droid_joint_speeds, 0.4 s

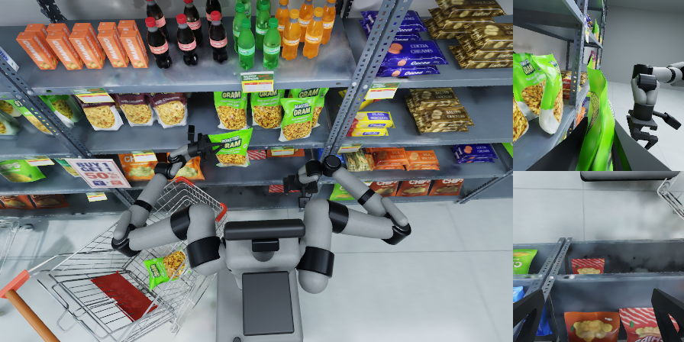R joints -4 74 -7 -142 -22 -50 -91, 304 -177 -16, -1 3 -100, 1 100 3, 89. L joints -5 68 -8 -120 77 -5 -66, 431 121 186, 8 -97 24, -99 -6 11, 19. Camera -186 31 1043, 49 -3 -87, -5 -100 1

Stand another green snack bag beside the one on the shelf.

[0.00, 0.00, 0.00, 0.00, 0.00, 0.00, 0.00, 0.01, -0.45, -0.60, -0.28, 0.26, -0.42, 0.15, 0.03, 0.85]
